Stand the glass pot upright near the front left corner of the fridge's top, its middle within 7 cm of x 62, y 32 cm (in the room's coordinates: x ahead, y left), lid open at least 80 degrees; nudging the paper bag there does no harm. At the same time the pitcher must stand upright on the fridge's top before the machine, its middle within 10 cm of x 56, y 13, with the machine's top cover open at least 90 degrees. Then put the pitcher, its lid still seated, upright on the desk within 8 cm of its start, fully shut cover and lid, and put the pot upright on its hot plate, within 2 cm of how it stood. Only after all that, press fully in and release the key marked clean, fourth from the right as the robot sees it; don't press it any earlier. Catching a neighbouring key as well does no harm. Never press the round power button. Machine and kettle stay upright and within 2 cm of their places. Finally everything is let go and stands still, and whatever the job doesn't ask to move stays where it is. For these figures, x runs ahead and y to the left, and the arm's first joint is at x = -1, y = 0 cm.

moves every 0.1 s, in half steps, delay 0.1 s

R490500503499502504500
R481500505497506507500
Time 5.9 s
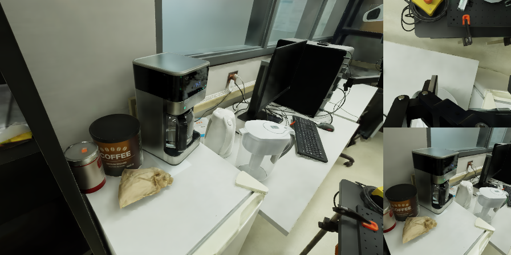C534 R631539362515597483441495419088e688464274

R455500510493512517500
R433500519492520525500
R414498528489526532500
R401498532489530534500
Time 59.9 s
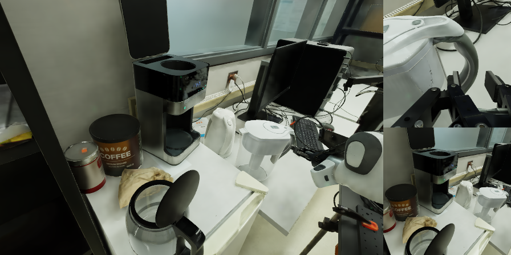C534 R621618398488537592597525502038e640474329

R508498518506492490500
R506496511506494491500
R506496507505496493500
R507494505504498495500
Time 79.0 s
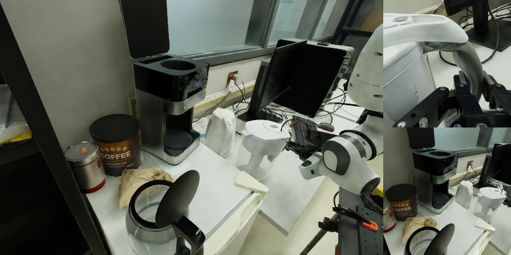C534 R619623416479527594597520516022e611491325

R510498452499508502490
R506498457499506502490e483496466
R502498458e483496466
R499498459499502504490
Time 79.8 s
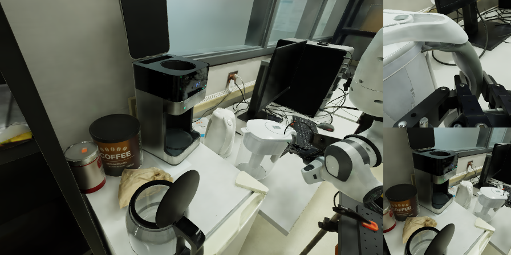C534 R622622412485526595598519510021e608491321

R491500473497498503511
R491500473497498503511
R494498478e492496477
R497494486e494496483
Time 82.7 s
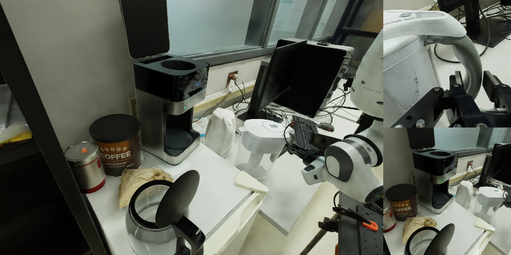C534 R621622410484527595597521511032e607491318

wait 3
R500496504502500501505
R503492508502500501505
R502494516
R503494520
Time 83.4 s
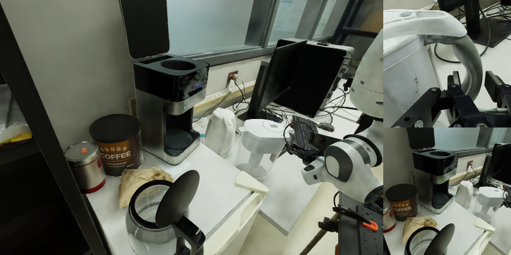C534 R621622410484527595597521511038e607491318

R503496525
R503496525e488512493
R504500523e482516491
R500502522
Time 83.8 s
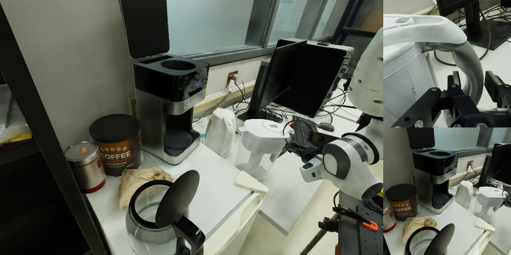C534 R621622414484526595597521510037e607492320

R496504516
R496504509
R496502505
hold
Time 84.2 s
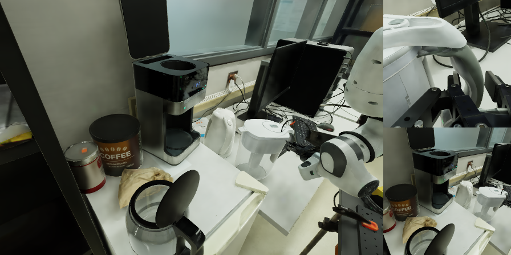C534 R621622416484526595597520511037e606493320

hold
hold
hold
hold
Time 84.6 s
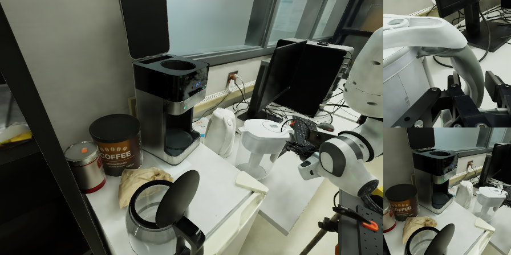C534 R621622416484526595597520511037e606493319

hold
hold
hold
hold
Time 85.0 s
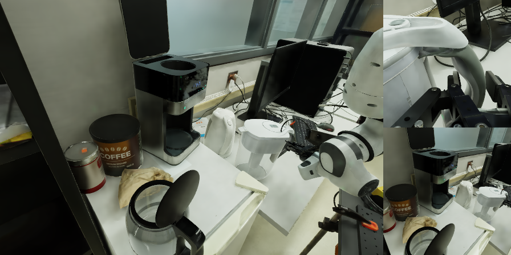C534 R621623416484527595597521511037e605494318

hold
hold
R502500501500502500463
R502500501500502500463
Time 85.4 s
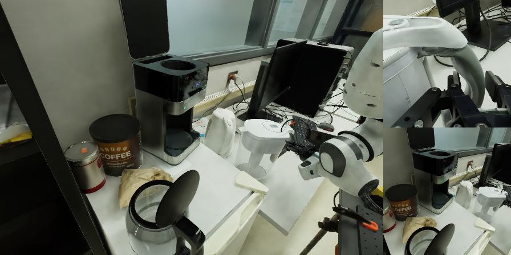C534 R621623416484527595597521511036e605494318

R502500501500502500466
R502498501500502500476
R500498500500502500478
R500498500500502500478
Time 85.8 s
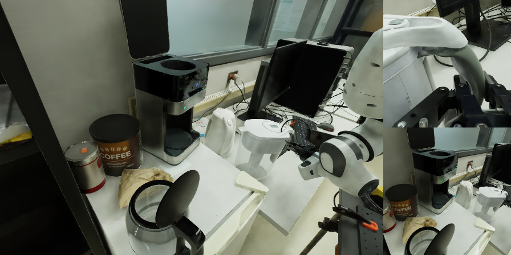C534 R621623416484527595597521511023e605494318

R500498500500502500478
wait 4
R500494500
R499488497
R500478496
R498466495
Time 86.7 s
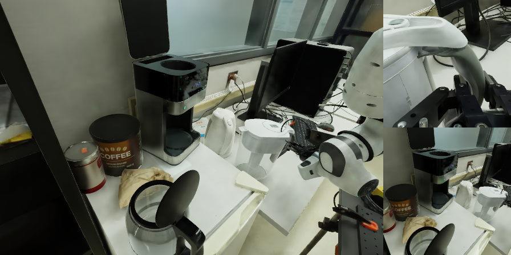C534 R621623416485527595597521510022e605493318

R498456493e520462471
R498444493e524454466
R498440493
R498440495505498504490
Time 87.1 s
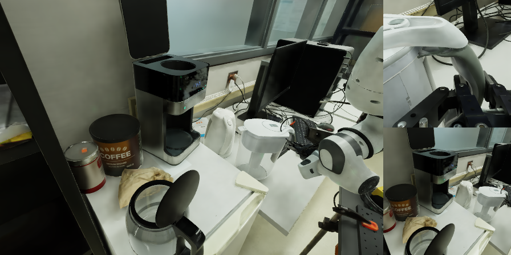C534 R621622415486530594598518508022e605492316

R497444497506498507490
R495446502508498507490
R493448506510496508490
R493450508509496510490
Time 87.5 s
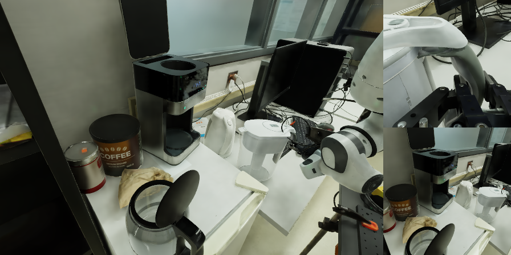C534 R622621414487531594598517508022e606490315

R493450508509496510490
R493450508509496510490
R491454507509498510490
R492464503507498509490
